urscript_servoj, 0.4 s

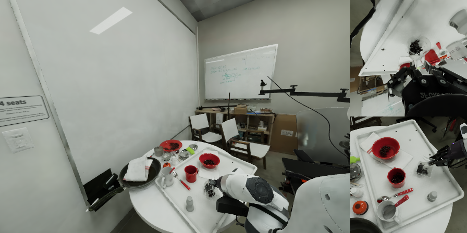R joints 74 75 -36 -129 62 193 66, 514 28 108, 51 -52 -68, 83 49 25, 34. Camera 391 557 658, 55 -79 -26, -83 -55 -7
servoj([1.2976, 1.3040, -0.6271, -2.2463, 1.0753, 3.3728, 1.1463])
rq_move(151)

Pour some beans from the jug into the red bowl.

servoj([1.3080, 1.3161, -0.6321, -2.2359, 1.0978, 3.3625, 1.1424])
rq_move(255)
